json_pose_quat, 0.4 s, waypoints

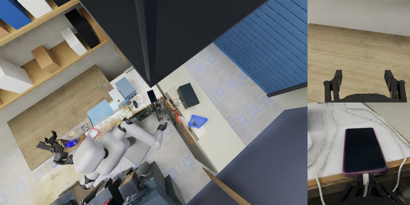R -52 -577 1, 75 -61 -26, -63 -77 0, 10. L 573 237 256, 96 -13 -25, -13 -99 2, 72. Camera -209 -324 1353, 13 -19 -97, -84 -54 -1
{"right": {"position": [-0.052, -0.577, 0.001], "rotation": [0.205, 0.746, -0.267, 0.575], "gripper": 0.010}, "left": {"position": [0.573, 0.237, 0.256], "rotation": [0.050, 0.789, -0.046, 0.610], "gripper": 0.072}}

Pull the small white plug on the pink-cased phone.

{"right": {"position": [-0.062, -0.568, 0.001], "rotation": [0.207, 0.745, -0.268, 0.575], "gripper": 0.000}}
